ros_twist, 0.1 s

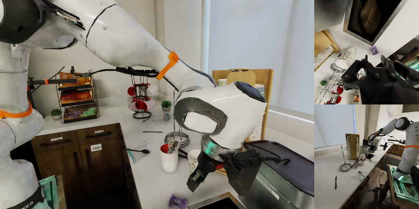R 471 -289 132, 2 38 -92, -98 -17 -9, 54. Camera 144 -561 511, 55 80 -26, 82 -58 -5

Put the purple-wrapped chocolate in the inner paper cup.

twist: {linear: {x: -0.010, y: 0.027, z: -0.037}, angular: {x: 0.14, y: 0.13, z: 0.24}}
gripper: {position: 0.057}
